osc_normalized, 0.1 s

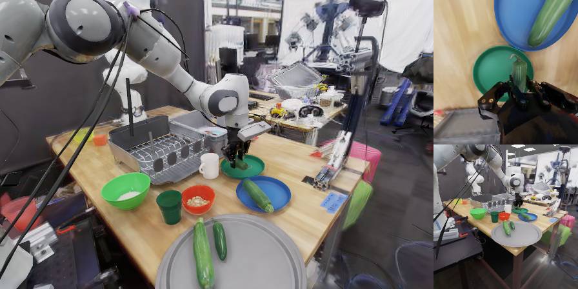R 719 48 48, 0 -1 -100, -100 -5 0, 37. Camera 235 -518 497, 51 74 -44, 81 -59 -5

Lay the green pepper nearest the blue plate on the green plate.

[0.000, 0.002, -0.018, 0.004, 0.002, 0.000, 0.16]
